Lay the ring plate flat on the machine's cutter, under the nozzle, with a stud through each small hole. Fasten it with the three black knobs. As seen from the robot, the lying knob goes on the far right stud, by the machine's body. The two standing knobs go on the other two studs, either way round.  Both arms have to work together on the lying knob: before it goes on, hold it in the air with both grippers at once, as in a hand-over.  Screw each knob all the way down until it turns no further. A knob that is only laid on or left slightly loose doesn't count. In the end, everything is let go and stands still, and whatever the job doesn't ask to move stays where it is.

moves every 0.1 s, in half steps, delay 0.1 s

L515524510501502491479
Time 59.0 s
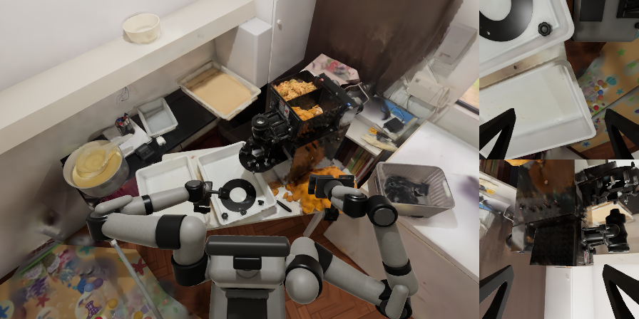C557 R562691358505564577400503505089e597706268 L452762365500600499498499400089e396675314

L530550517499502483478
L538566515495502478489
L528548504495502485500
L528544509497504486500e508524517
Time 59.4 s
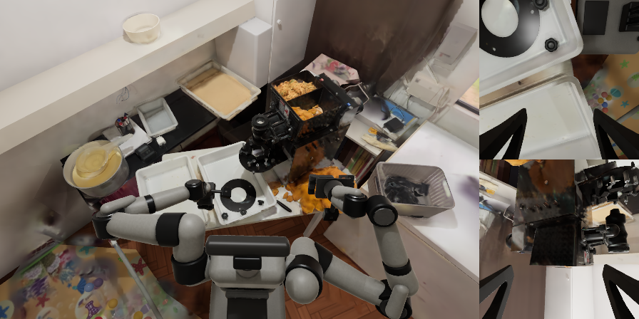C557 R562691358505564577400503505089e597706268 L457772369511599499497499400067e397682317

L535552516498504482500e511532519
L536560521499502480500
L531542508498502484500
L529544507497502483500
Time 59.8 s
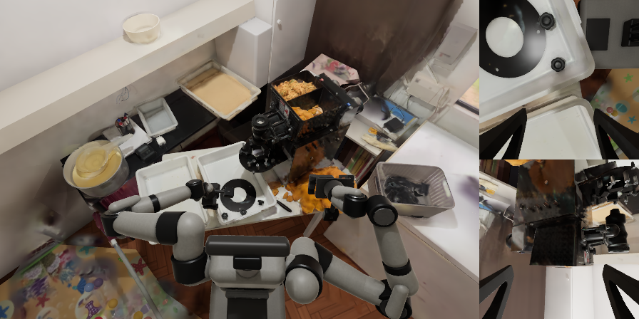C557 R562691358505564577400503505089e597706268 L463782374522598498495500400067e399689321

L537550517499504480500
L537564520499504480500
L531546504497504486500
L530544505498502489500
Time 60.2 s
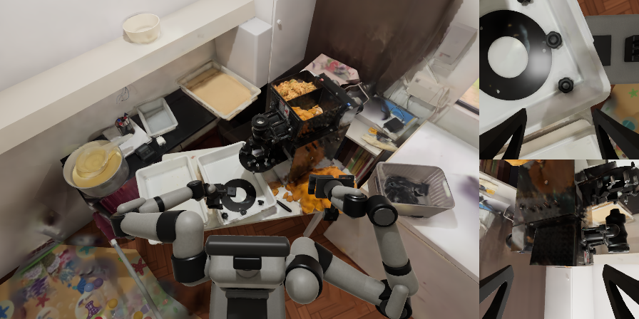C557 R562691358505564577400503505089e597706268 L469792377534594496493499400067e402699323

L536548519500502488500
L537558524500502488500
L543560514497502491500
L543558511497502493500
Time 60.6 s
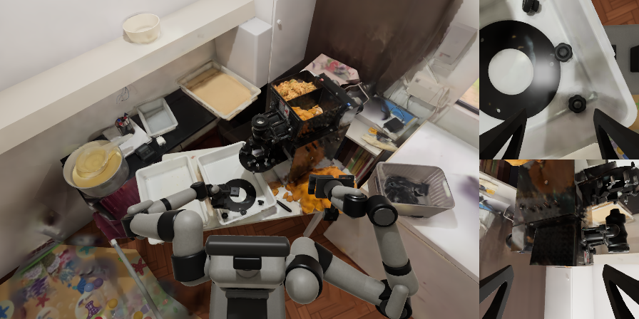C557 R562691358505564577400503505089e597706268 L475802382540592497493500400067e407708325

L538546515
L524526507
L518522502
L517524504
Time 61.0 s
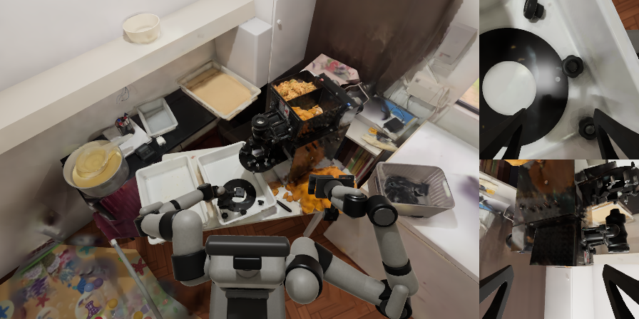C557 R562691358505564577400503505089e597706268 L480809385542591498493501400067e413716328

L516526505
L519520500
L513514502
L510512499
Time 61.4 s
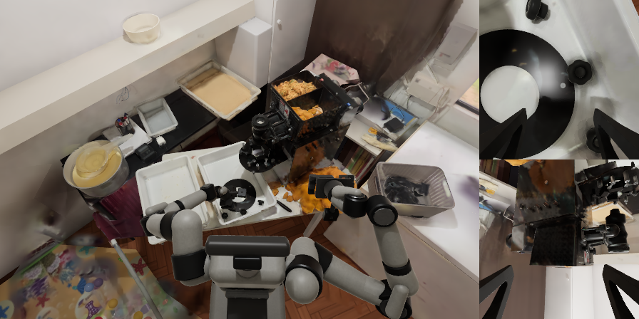C557 R562691358505564577400503505089e597706268 L483813387542591498493501400067e416719329

L507512497
L508512498
L506510499
L506510499
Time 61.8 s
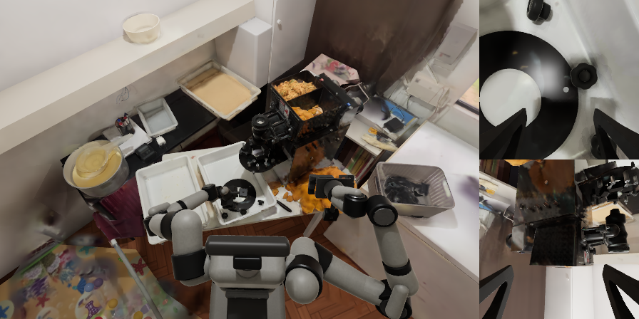C557 R562691358505564577400503505089e597706268 L484815388541591498493501400067e418721330

L507510497
L505506496
L503502495
L501500496
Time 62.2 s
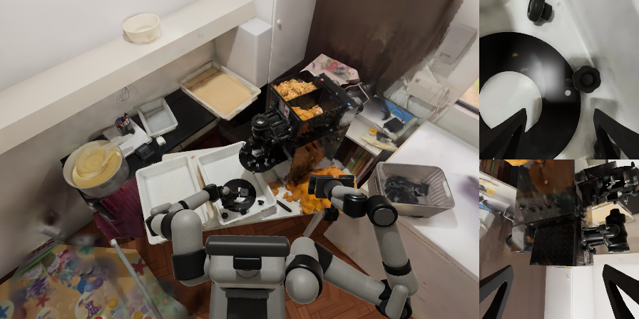C557 R562691358505564577400503505089e597706268 L485816388542591497493500400067e419721330

L499500494
L499500494
L499502494
L501502496
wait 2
L499520497
L499538497
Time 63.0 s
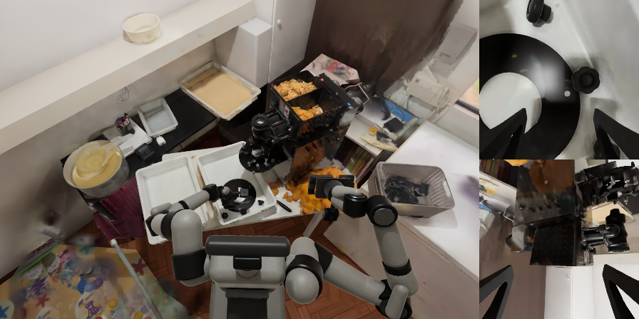C557 R562691358505564577400503505089e597706268 L485817388542591497492501400067e419722330

L499532494
L504524498499500497500
L506522506
L501520506
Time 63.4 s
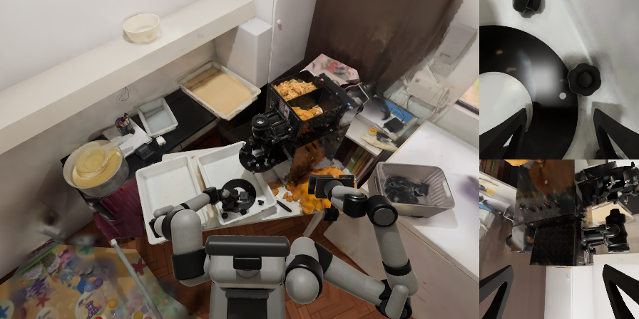C557 R562691358505564577400503505089e597706268 L484823388542591496491500400067e422725329

L502520497
L503516502
L501512506
L501510506
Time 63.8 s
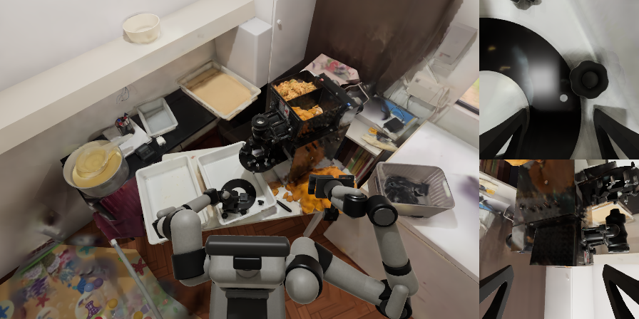C557 R562691358505564577400503505089e597706268 L484827387542591495491499400067e424727329

L502510504
L501508503
L501510503
L500512500
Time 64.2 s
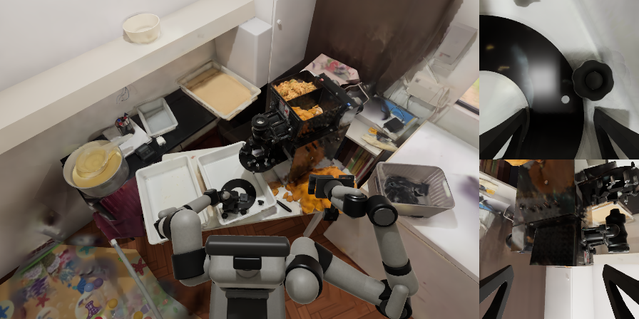C557 R562691358505564577400503505089e597706268 L484828387542590496491499400067e425728330

L501510503
L500510500500498500460
L498508496499498502460
L496508495499498502460
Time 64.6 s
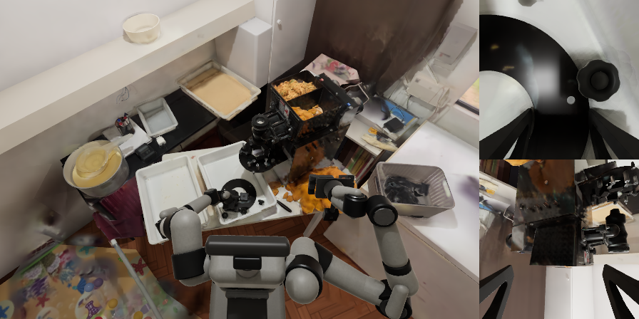C557 R562691358505564577400503505089e597706268 L485828389543590497491500400056e426728330

L497508493499500502460
L496508495499500502460
L496508495
L496508495
L496508495
L496508495
L496508495
L496508495
L496508495
L496508495
L496508495
L496508495
L496508495
L496508495
L496508495
L498498496
L499490497
L504482501
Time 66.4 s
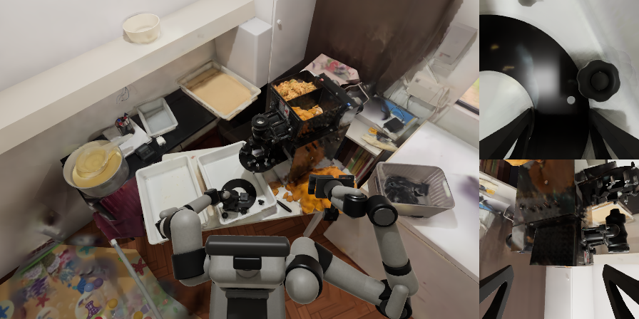C557 R562691358505564577400503505089e597706268 L485828388542591496491500400056e425728330

L503478507
L506472523
L512466537
L518476550
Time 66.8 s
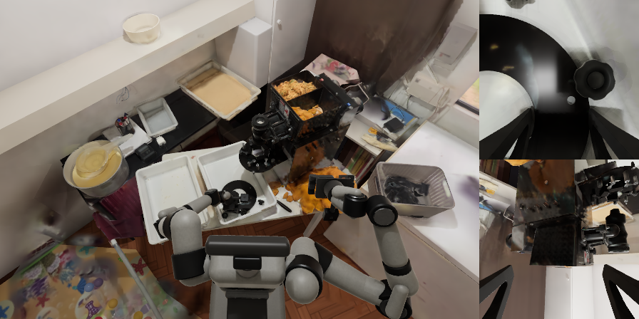C557 R562691358505564577400503505089e597706268 L485827387541591494491497400056e426727330

L522488558
L520490542
L515492522
L509498515
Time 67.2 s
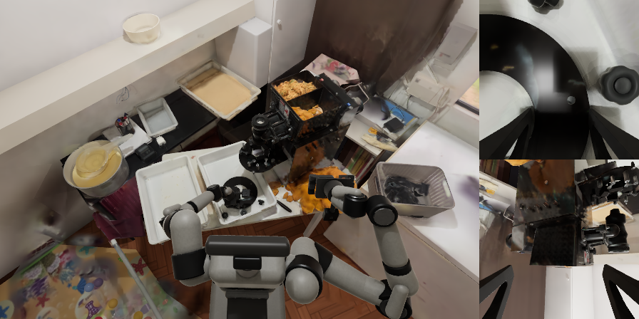C557 R562691358505564577400503505089e597706268 L487827392542591494492498400056e429728333

L505502515
L504502512
L504504508
L506504506
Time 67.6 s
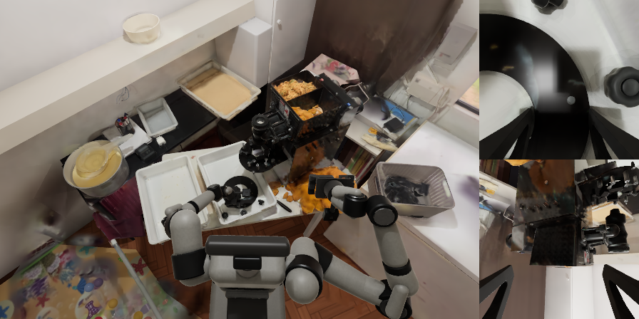C557 R562691358505564577400503505089e597706268 L487828394542591495491499400056e431728333

L505504503501498498514
L503502502501498498513
L502500501498498499512
hold
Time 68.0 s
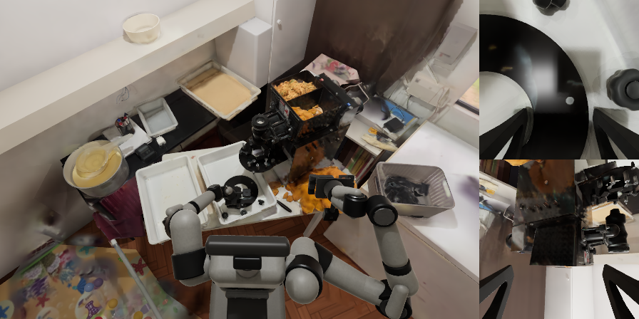C557 R562691358505564577400503505089e597706268 L488828394542591495491499400067e432729333

L499500504
L499500504
hold
L499494502499500483500
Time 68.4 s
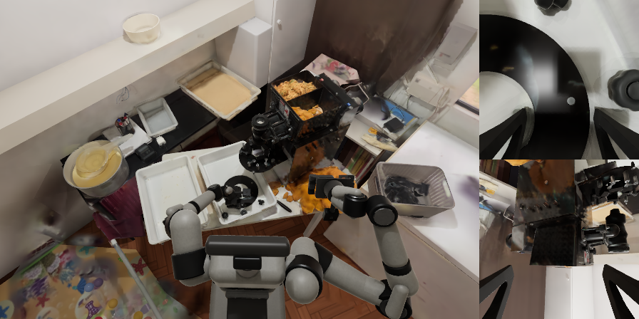C557 R562691358505564577400503505089e597706268 L488828394542591496492499400067e431729333

L497488501498500467500
L493490493496500462500
L488498485494500462500
L494500484494500470500
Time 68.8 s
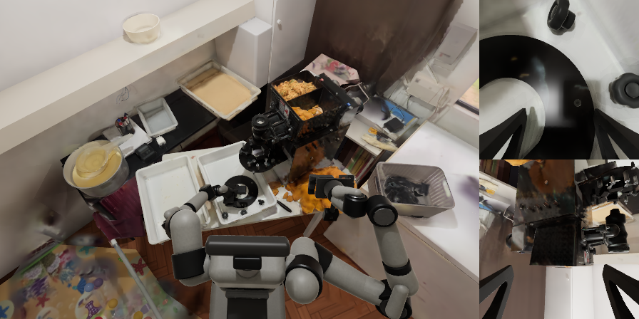C557 R562691358505564577400503505089e597706268 L487825395564577495491501400067e431731332

L502498489495500478500
L513490494497502479500
L512490496498500477500
L503496495497500486500
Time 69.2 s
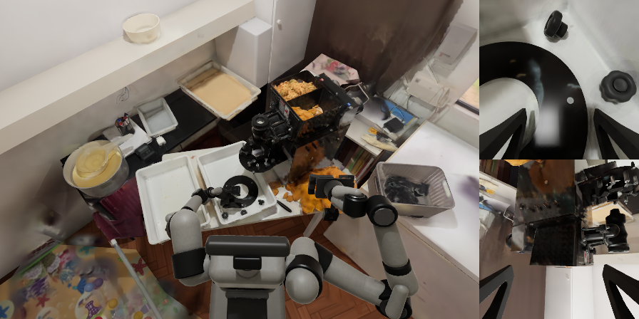C557 R562691358505564577400503505089e597706268 L487823395576565495492501400067e433733331

L504504491
L507502493
L507500497
hold
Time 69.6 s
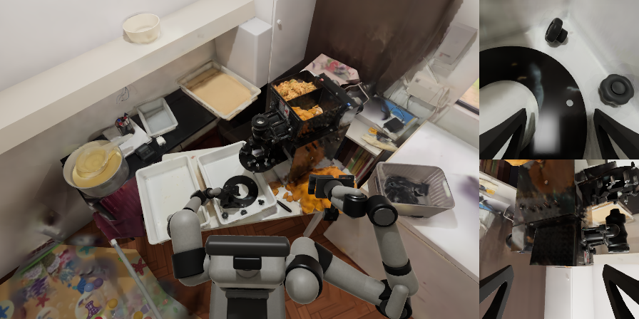C557 R562691358505564577400503505089e597706268 L487824394577564494493499400067e435734332

L502500497
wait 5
L501510498
L502516497
L505518492
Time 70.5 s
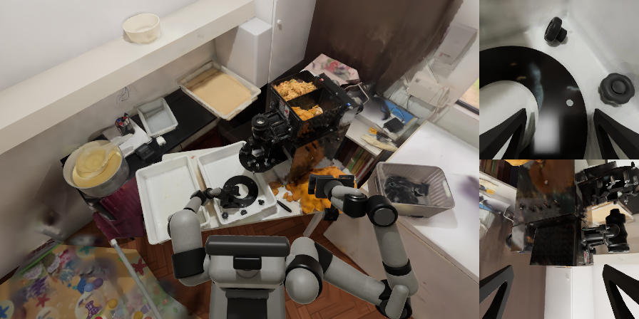C557 R562691358505564577400503505089e597706268 L487825394577564494493500400067e436735332

L507514493
L504512498
L504512498
L507510497
